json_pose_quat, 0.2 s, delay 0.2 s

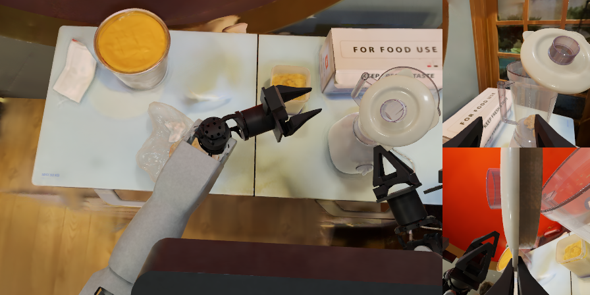R 382 -264 374, 92 38 5, 28 -58 -77, 3. L 481 -128 377, 37 -93 5, -93 -37 1, 47. Camera 160 42 1150, 27 1 -96, 4 -100 0
{"right": {"position": [0.382, -0.264, 0.374], "rotation": [0.428, -0.671, 0.164, -0.582], "gripper": 0.003}, "left": {"position": [0.481, -0.128, 0.377], "rotation": [0.408, 0.571, -0.385, 0.599], "gripper": 0.047}}

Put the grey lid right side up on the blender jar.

{"right": {"position": [0.419, -0.290, 0.415], "rotation": [0.560, -0.596, 0.380, -0.432], "gripper": 0.000}, "left": {"gripper": 0.048}}
